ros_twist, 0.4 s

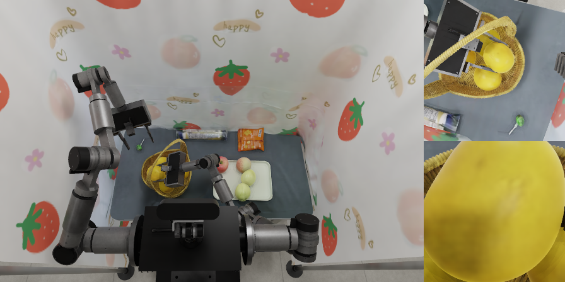R 345 202 92, 7 79 -61, 100 -4 6, 74. L 365 218 392, -32 -19 -93, -27 96 -10, 92. Camera -94 -43 1296, 46 -3 -89, -2 -100 2

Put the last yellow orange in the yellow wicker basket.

right_twist: {linear: {x: 0.002, y: 0.024, z: -0.014}, angular: {x: 0.03, y: -0.03, z: 0.01}}
right_gripper: {position: 0.090}
left_twist: {linear: {x: 0.000, y: 0.000, z: 0.000}, angular: {x: 0.00, y: 0.00, z: 0.00}}
left_gripper: {position: 0.092}
